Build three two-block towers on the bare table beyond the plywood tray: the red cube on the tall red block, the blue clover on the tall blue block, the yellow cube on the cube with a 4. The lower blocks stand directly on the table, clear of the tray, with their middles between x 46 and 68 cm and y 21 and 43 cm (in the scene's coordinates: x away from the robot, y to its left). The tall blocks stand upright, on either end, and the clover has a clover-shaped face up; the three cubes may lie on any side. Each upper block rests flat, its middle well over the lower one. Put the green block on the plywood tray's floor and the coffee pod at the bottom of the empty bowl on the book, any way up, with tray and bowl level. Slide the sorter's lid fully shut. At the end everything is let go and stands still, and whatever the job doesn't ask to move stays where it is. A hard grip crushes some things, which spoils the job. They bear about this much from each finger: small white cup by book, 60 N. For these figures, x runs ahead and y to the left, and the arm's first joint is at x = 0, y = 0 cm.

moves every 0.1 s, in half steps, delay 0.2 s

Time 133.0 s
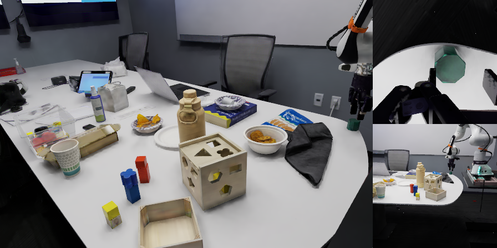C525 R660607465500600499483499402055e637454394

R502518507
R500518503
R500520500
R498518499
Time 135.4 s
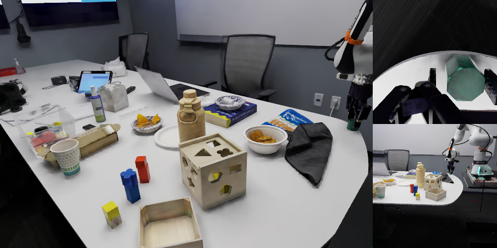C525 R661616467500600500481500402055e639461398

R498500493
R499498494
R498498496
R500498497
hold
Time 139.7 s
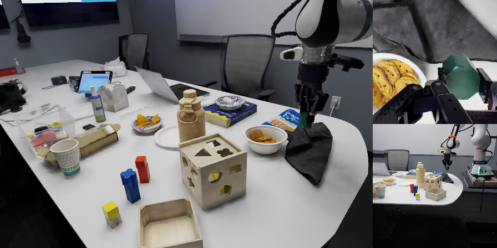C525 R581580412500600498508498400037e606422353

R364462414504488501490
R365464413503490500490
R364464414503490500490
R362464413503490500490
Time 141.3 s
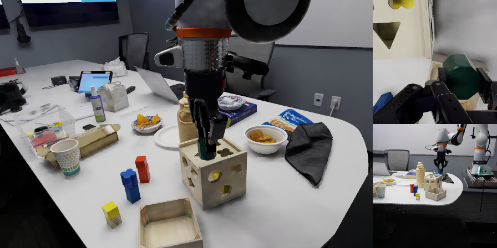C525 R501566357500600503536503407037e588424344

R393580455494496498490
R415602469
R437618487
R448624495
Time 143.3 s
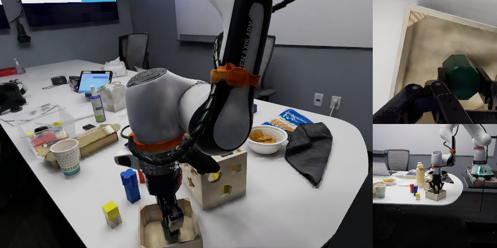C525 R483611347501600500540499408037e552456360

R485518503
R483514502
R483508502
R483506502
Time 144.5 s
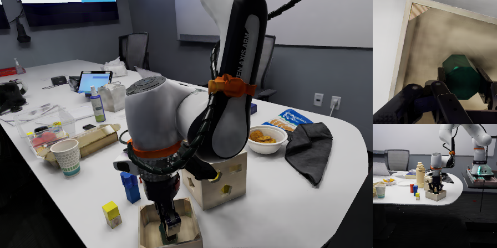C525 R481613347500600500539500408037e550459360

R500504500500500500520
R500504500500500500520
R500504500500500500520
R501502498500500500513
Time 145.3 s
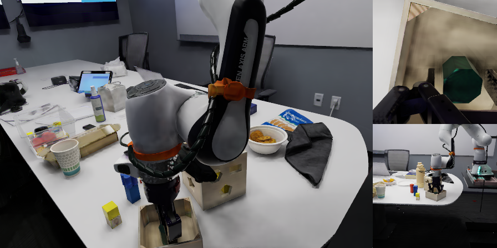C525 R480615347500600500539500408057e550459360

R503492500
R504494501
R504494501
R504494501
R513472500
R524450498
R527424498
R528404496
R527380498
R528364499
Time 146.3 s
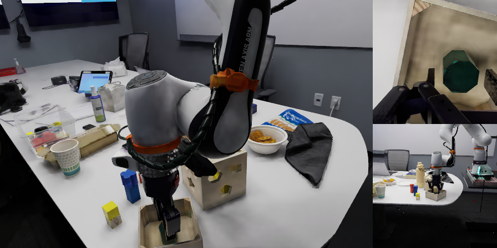C525 R480608347498600501540502408057e553454359

R529354502498498493500
R530350503498496493500
R522352504498496493531
R512354507499496494531
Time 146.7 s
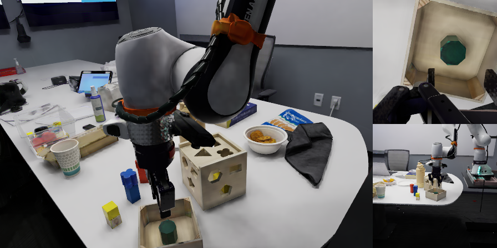C525 R479588346498600501538501407057e563443357

R514398505498496496529
R516440502498496496520
R521478499496494495510
R522500497494496495500
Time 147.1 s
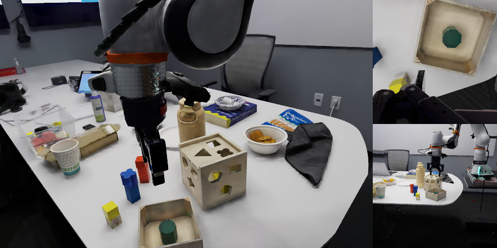C525 R478570347498600503538503407086e572434353

R520504498494496495500
R517502498494496495500
R511500499495496496500
R506498499
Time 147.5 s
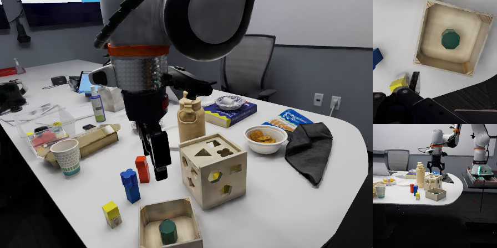C525 R480570347499600501538502408087e573433352

hold
hold
hold
hold
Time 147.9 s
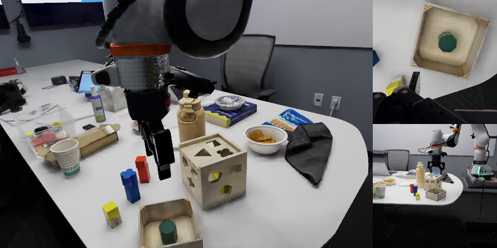C525 R481570347500600500540500408087e574432353

hold
hold
hold
hold
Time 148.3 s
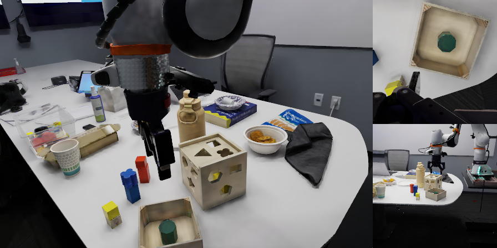C525 R481570347500600500540500408087e574432353

hold
hold
hold
hold
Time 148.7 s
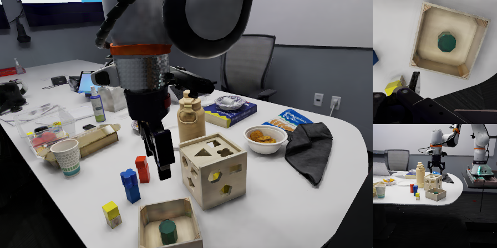C525 R481570347500600500540500408087e574432353

hold
hold
hold
hold
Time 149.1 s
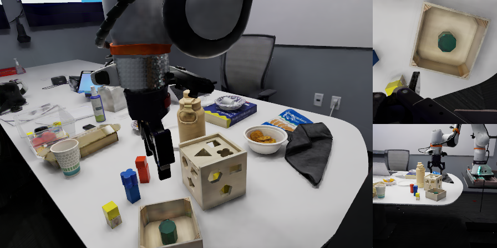C525 R481570347500600500540500408087e574432353

done
